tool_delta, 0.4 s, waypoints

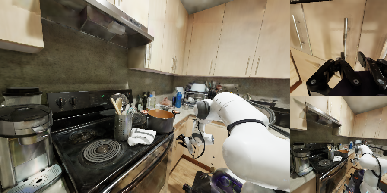R 383 617 982, -56 51 65, -41 -86 31, 39. Camera 967, 1 17 99, 100 -6 0

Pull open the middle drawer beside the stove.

R498493599501500502501
